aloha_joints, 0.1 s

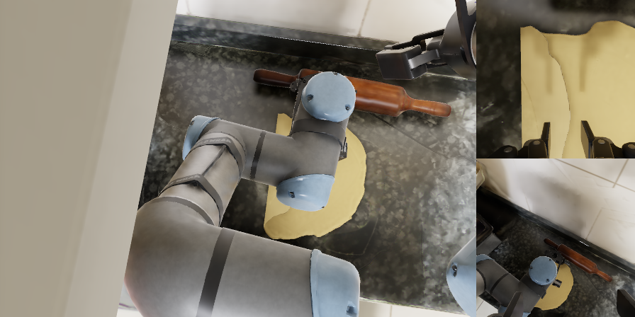R joints -73 -54 -111 -78 81 15, 378 -317 618, 48 -1 -88, -2 -100 0, 88. L joints -128 -141 -91 -38 93 -10, 455 -258 46, 2 4 -100, -47 -88 -5, 33. Camera 118 12 1336, 29 -12 -95, -39 -92 0
[-2.233, -2.467, -1.581, -0.671, 1.615, -0.177, 0.37, -1.271, -0.946, -1.934, -1.353, 1.417, 0.269, 1.00]

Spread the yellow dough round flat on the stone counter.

[-2.241, -2.497, -1.544, -0.690, 1.634, -0.211, 0.37, -1.271, -0.946, -1.934, -1.353, 1.417, 0.269, 1.00]
